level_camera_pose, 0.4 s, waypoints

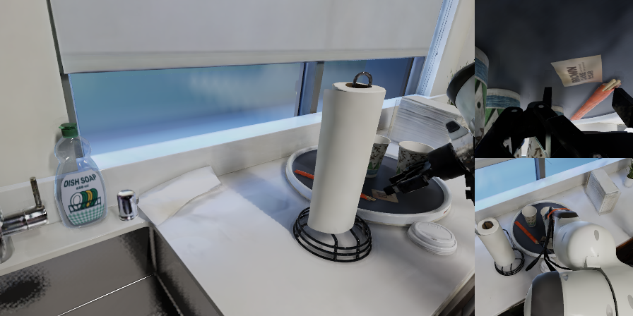R 413 363 681, -57 71 42, -59 0 -81, 62. Camera 416, 2 41 91, 100 -5 0
R603591420443571542441500419062

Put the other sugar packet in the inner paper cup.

R603596421443571542441500420062
